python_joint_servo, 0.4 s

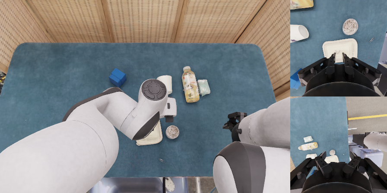R joints -1 -40 0 -153 0 113 46, 335 -254 309, 1 0 -100, -100 3 -1, 85. L joints -28 16 -3 -133 2 148 7, 445 -22 83, 0 1 -100, -100 -8 0, 24. Camera 250 -12 859, 36 2 -93, 8 -100 1
right.servo_j([-0.017, -0.702, 0.006, -2.673, 0.007, 1.981, 0.801])
right.gripper.move(0.085)
left.servo_j([-0.496, 0.277, -0.048, -2.322, 0.038, 2.591, 0.127])
left.gripper.move(0.024)

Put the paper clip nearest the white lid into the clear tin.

left.servo_j([-0.410, 0.273, -0.022, -2.354, 0.017, 2.623, 0.257])
